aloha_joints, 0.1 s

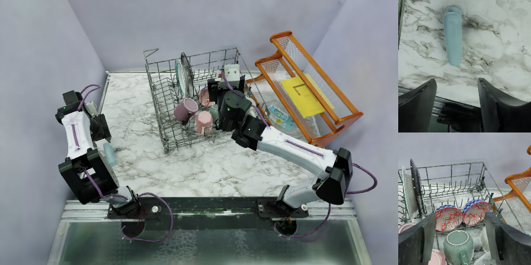R joints 55 83 74 12 56 -10, 351 -53 380, 100 -1 1, -2 -99 12, 60. L joints 28 85 72 -61 2 4, 246 434 147, 25 10 -96, 39 -92 0, 52. Camera -166 47 948, 49 -1 -87, -1 -100 1
[0.486, 1.477, 1.249, -1.067, 0.038, 0.072, 0.57, 0.966, 1.453, 1.295, 0.217, 0.979, -0.172, 0.66]

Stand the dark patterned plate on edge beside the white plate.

[0.486, 1.477, 1.249, -1.067, 0.038, 0.072, 0.58, 0.990, 1.374, 1.191, 0.118, 0.987, -0.172, 0.67]
